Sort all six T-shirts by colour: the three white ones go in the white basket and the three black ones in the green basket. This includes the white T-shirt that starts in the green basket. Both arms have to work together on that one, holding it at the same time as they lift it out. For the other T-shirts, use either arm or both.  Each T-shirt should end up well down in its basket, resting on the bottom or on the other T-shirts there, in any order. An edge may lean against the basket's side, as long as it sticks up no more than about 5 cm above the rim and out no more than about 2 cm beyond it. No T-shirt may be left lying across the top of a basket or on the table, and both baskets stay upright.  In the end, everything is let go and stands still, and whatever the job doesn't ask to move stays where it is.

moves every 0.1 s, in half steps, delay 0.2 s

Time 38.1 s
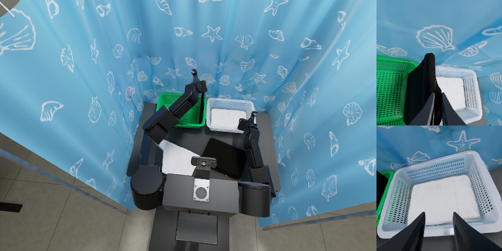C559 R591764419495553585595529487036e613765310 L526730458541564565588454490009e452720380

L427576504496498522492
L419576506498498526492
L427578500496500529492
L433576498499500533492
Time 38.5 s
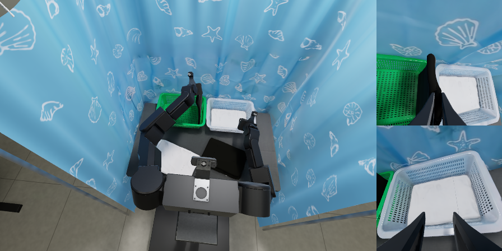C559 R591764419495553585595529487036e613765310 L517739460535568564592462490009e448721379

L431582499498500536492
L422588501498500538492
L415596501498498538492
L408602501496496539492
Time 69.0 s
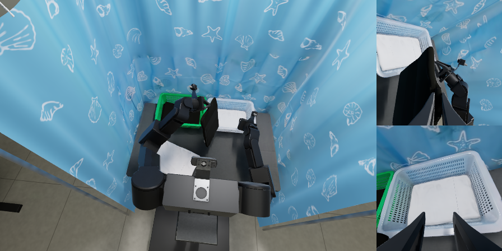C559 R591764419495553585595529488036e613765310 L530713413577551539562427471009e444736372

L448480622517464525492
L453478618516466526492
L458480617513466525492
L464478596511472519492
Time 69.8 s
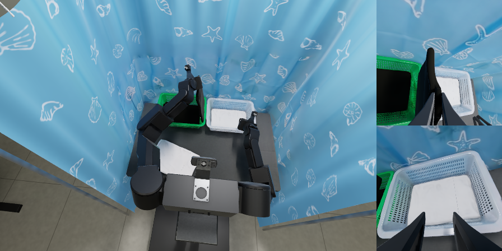C559 R591764419495553585595529488036e613765310 L517713451540561568588452492009e446717380

L489470505507498500492
L491472504507498500492
L491474504507498500492
L491474504507498500492
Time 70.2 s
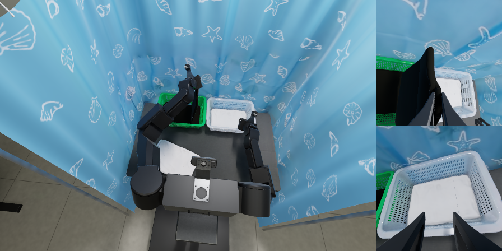C559 R591764419495553585595529488036e613765310 L517714452539562569588453493009e446716380

L491474504507498500492
L491474504
L492478503
L492486503
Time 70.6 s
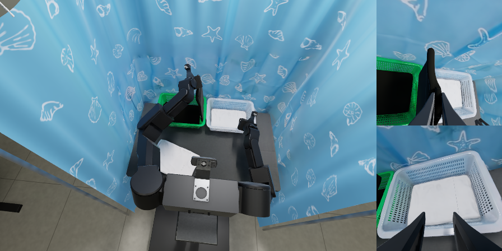C559 R591764419495553585595529488036e613765310 L517713452538561569588453492009e446716380

L498496501
hold
hold
hold
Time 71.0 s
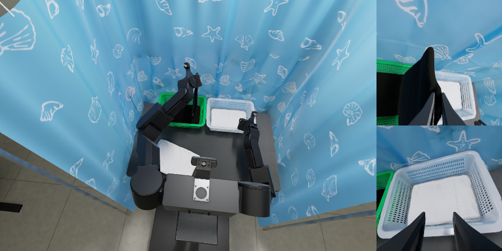C559 R591764419495553585595529488036e613765310 L516710452538560571588453492009e445715380

hold
hold
hold
hold
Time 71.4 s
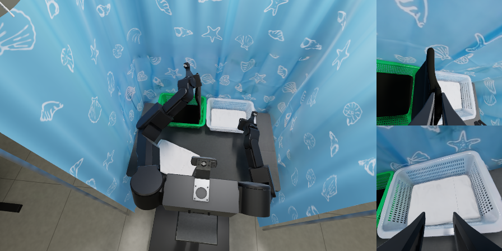C559 R591764419495553585595529488036e613765310 L516710452538560571588453492009e445715380

hold
hold
hold
hold
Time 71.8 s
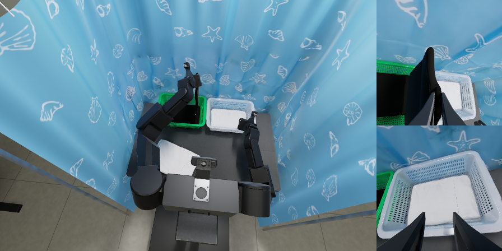C559 R591764419495553585595529488036e613765310 L516710452538559571588453492009e445715380

hold
hold
hold
L501516504498502501492
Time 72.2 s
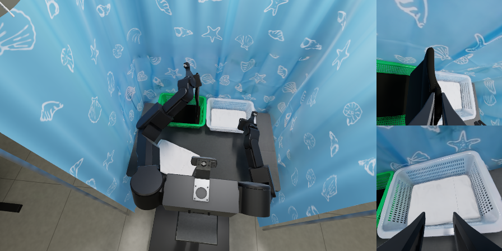C559 R591764419495553585595529488036e613765310 L516710452538559571588453492009e445715380

L501532509496502501492
L518562512490502500492
L536586514488502501492
L565596506484504501492
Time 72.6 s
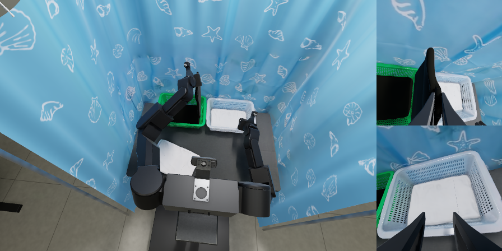C559 R591764419495553585595529488036e613765310 L516710454538558572588454490009e446715380

L583584500483506500492
L556558500488506501492
L524546500491504501492
L500542503493500500492
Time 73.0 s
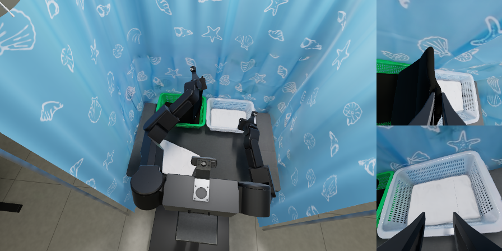C559 R591764419495553585595529488036e613765310 L526722456540562568588454491009e454720380

L498544504491500501492
L474556501493500507492
L445564502495500513492
L423574502495498521492
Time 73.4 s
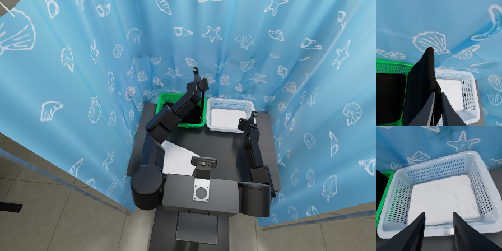C559 R591764419495553585595529488036e613765310 L528725457540563567588454490009e455720380

L419574503497498524492
L431568499499502530492
L433570498499502533492
L426580498498500536492
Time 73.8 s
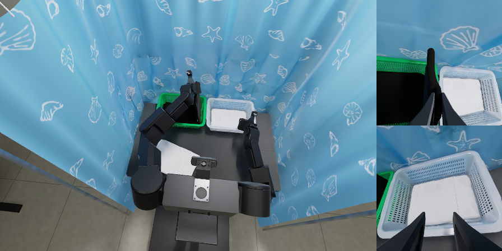C559 R591764419495553585595529488036e613765310 L514735460530568567594467491009e447722379

L417584500499498537492
L413594498498498538492
L411598499498498538492
L410602500498498538492
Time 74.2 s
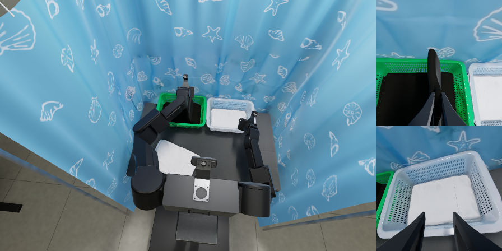C559 R591764419495553585595529488036e613765310 L501745461514571569599491489009e440721377

L408606501496496537492
L410610500495496535492
L413610498496496532492
L416612495496496529492
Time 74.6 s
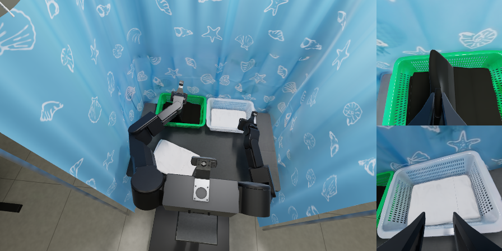C559 R591764419495553585595529488036e613765310 L486760462497570571598516489009e435722375

L416614495496496529492
L422606493495494528492
L428600492493494525492
L447584491494496519492
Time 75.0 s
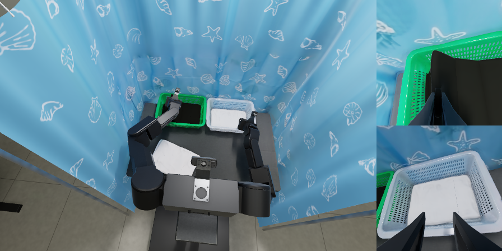C559 R591764419495553585595529488036e613765310 L473775464483566573593534490009e434726373

L456574489495496518492
L478558489495498511492
L486546488495498506492
L492532489496498505492
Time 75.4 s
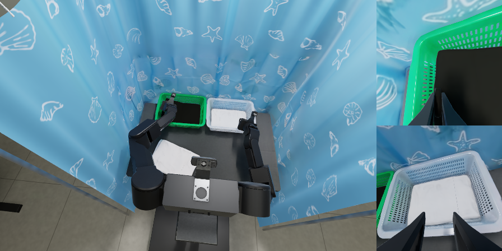C559 R591764419495553585595529488036e613765310 L463786465474564572589545492009e435729372

L494528487
L496526488
L495526486
L495526486
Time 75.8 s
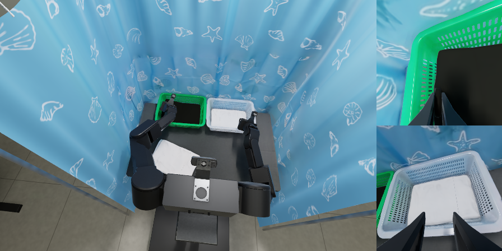C559 R591764419495553585595529488036e613765310 L462788465473563572588547492009e436730372

L495526486
L498522490
L501514494
L503506498
L503504498
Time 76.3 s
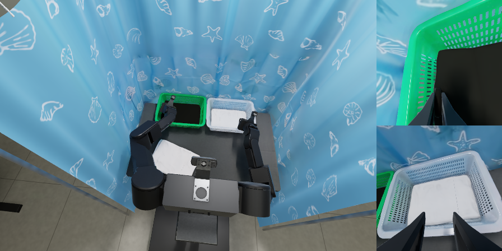C559 R591764419495553585595529488036e613765310 L461790464472564571588547492009e436731372

L503502498
L503504498
L503502498
L503502498
L503502498
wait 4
R463514472498510494505 L503496500499502498514
R429528444498520490505 L503494500499502498512
R375536426497512495509 L523468494499500488518
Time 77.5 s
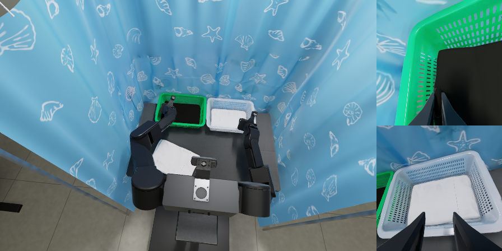C559 R592764419500553585595526484037e611766309 L461791464471564571588548492009e436731372

R371548420492512496506 L536444489498498477509
R388538424494514495508 L558418491502502464510
R392536426494516495506 L554404497505500462506
R388544424493512497508 L552412515513500469506
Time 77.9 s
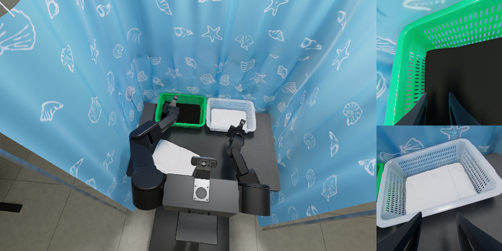C559 R576769407519554582593517467046e598773307 L469788460479569569592538489028e435731371

R386548424493510500506 L554428528517500476500
R398554420490508500507 L537458525512498482500
R397560423488504504500 L531474520508498490500
R406562422489502505505 L506484515504496495500
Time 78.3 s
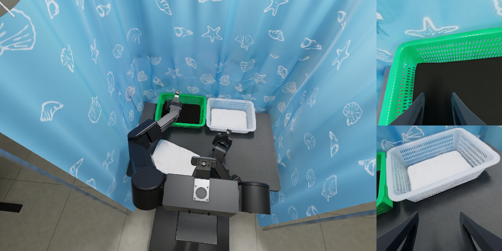C559 R558773393531553579589514456055e580780302 L479776461492567573597522491034e433730371

R403562421490498510500 L490488514
R408558418494490512500 L484486511
R408560418495484513500 L485486510
R412560415494480519500e504500446 L488486511
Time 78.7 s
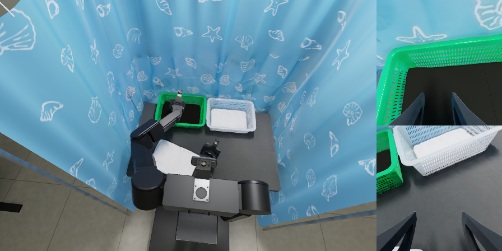C559 R540782379529557577588517455060e566783290 L484776462494566575598519491034e436731372

R414556416495478521500e512498448 L488486511
R431542426499478516500 L488486511
R441540429497480517500 L490488507
R460526450496486512500 L495494503
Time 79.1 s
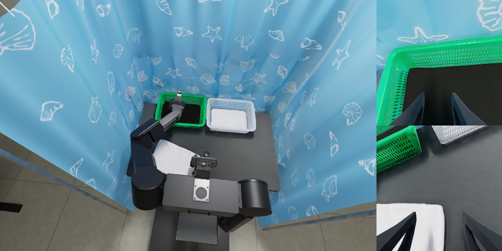C559 R522793365511561579590528466060e565784281 L483775463494566575598518491034e436731372

R479516463496492505500
R491506484
R494506485
R498506487
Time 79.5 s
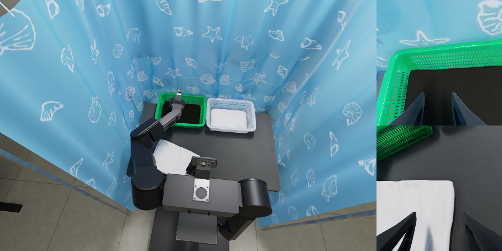C559 R515798358500561579590534474060e565783273 L483774463494566575598518492034e436730372

R498506487
R498506487
R498506487
R499504491
hold
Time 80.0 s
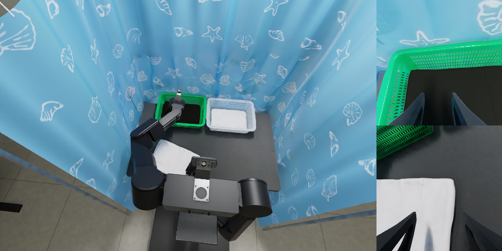C559 R515798357500562578590534474060e565783273 L483774463494566575598518492034e436730372

hold
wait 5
R500506500
R500512500
R504516499
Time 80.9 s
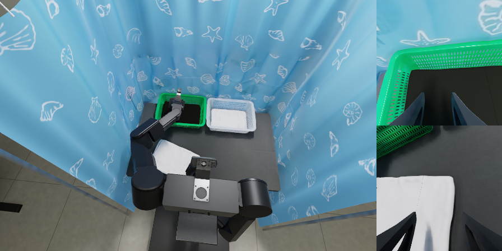C559 R514798356499562578590534474060e565783272 L483774463494566575598518492034e436730372

R504520499
R508522501
R508524501
R507528500
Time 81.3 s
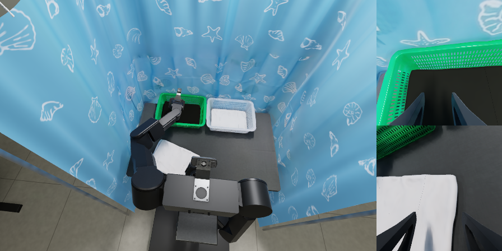C559 R513799356497561579590536475060e566783271 L483774463494566575598518492034e436730372

R506528498e507500507
R507528500e509500509
R508524504
R502522506
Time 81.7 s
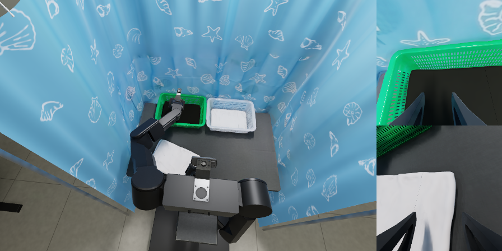C559 R514803356498562579590536474060e566783271 L482774463494566575598518492034e436730372

R502522506
R505522507
R506524505
R505524504
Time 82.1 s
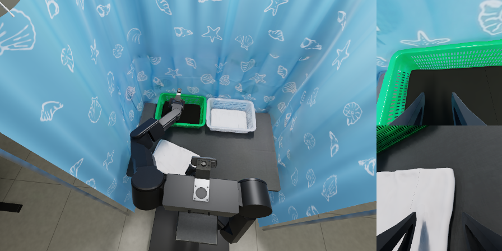C559 R513804356497561579590536475060e567783270 L482774463494566575598518492034e436730372

R506526501
R504528499e505500507
R504526499e505500507
R508524504
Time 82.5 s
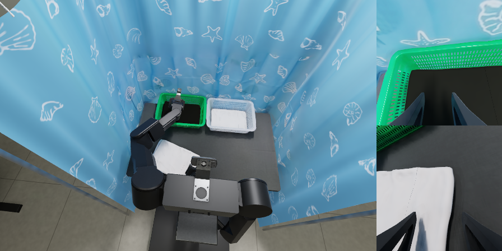C559 R514807356497561579590536475060e567783270 L482774463494566575598518492034e436730372

R505522507
R505522507
R506526505498502497482
R500500500500500500482
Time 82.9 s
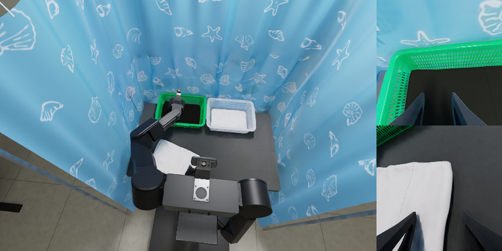C559 R513809356497561579590536475060e568783270 L482774463494566575598518492034e436730372

R500500500500500500490
R501498502
hold
hold
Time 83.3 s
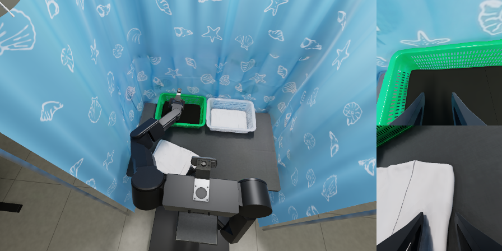C559 R513810356497560580590537476041e568782270 L482774463494566575598518492034e436730372

R504502502
R504508502
R501514502
R502516499
R503520498497502500483
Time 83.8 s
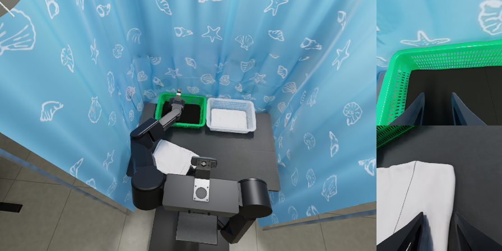C559 R513809356496559580590538477041e568782270 L482774463494566575598518492034e436730372

R502522499496500498483
R502524499496500498466
R499520498498500497476
R498518497496500498489
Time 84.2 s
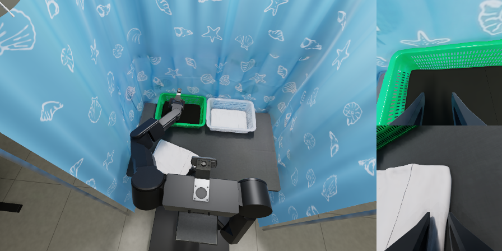C559 R514810357497559581589538476018e568782269 L482774463494566575598518492034e436730372

R499518496496500498492e503502508
R499518496496500498492e504502509
R498516497495498496492
R499516498497498495492
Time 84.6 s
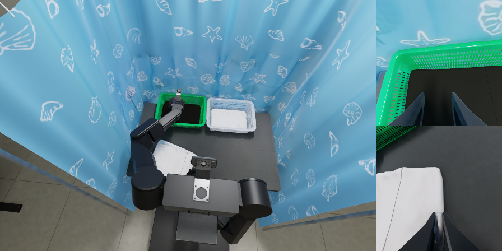C559 R514811357497558581589539475009e568782269 L482774463494566575598518492034e436730372

R499516498
R499516498
R499516496
R499516496
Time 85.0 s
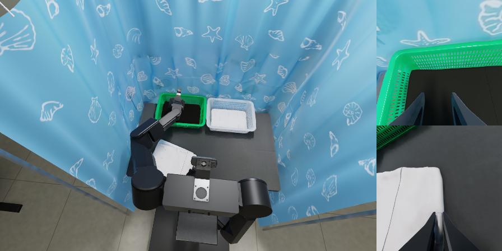C559 R514811357497559581589538475009e568782270 L482774463494566575598518492034e436730372

R499516498
R503504500497494500492
R507494503498492504492
R511462512499486513492
R509430523501482519492
R510394539507480527492
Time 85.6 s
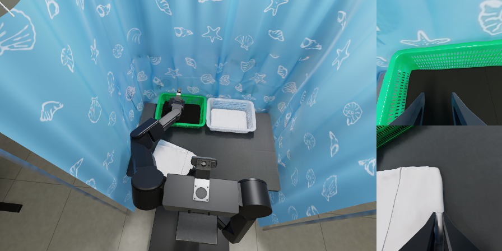C559 R514811356491562578589540478009e573782271 L482774463494566575598518492034e436730372

R507364551511478534492
R513352557512478535492
R523352557511480534492
R523356554509480530492
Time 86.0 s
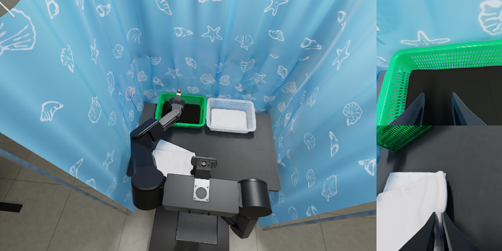C559 R514793360465559572581558493009e583781278 L482774463494566575598518492034e436730372

R518354553510480532492e522494563
R502352552509482530492e497498573
R493356549506484530492
R473346548507484531492
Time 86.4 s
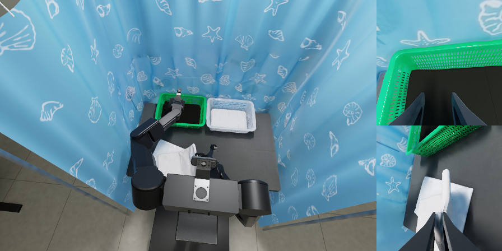C559 R516775366444553564570571503009e589780288 L482774463494566575598518492034e436730372

R474346547510488528492
R483350546509490523492
R498354546508492519492
R522354556513496515492e485452625
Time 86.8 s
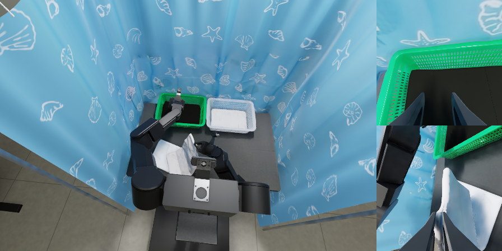C559 R512752373429544554557582507009e586777307 L482774463494566575598518492034e436730372

R538356561514500512492e503438623
R559364571513506508492
R569368578513506501492
R579394599511514492492
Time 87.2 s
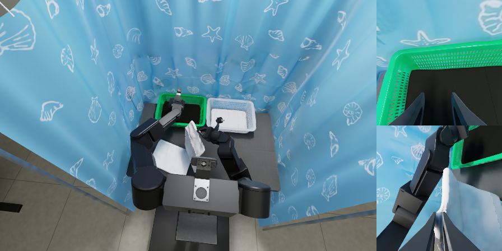C559 R517729382423537552549587511009e585768329 L482774463494566575598518492034e436730372

R577412610511518488492
R563440615509518484492e562406557
R558458618510520479492e559410546
R562478620508524470492
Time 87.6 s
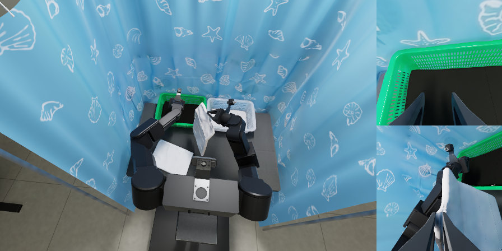C559 R529710399428537559554583513009e594751346 L482774463494566575598518492034e436730372

R555486620507524471492
R553490617504524471492
R558488618504526471492
R554484619505524469492
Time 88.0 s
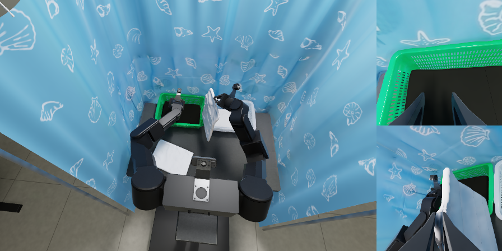C559 R541708424448548571572569508009e603735354 L482774463494566575598518492034e436730372

R549484619504522471492
R542486595501518477492
R536484572501516484492
R519484538503508490492
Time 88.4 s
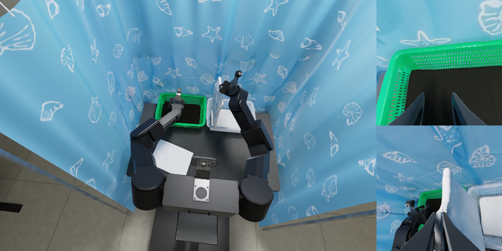C559 R550708442466554577584554499009e604725359 L482774463494566575598518492034e436730372

R506480515
R496476505
R498474504
R496474505
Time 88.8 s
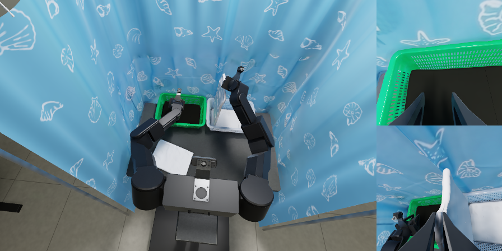C559 R554709449473557578587549494009e604721361 L482774463494566575598518492034e436730372

R495474503
R496474505
R498474504
R497478502
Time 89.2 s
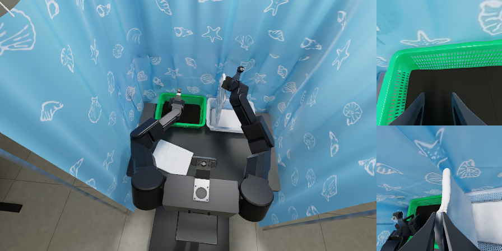C559 R555708449473556578587549494009e604721361 L482774463494566575598518492034e436730372

R496488501
R494496499
R496496501
R496496501
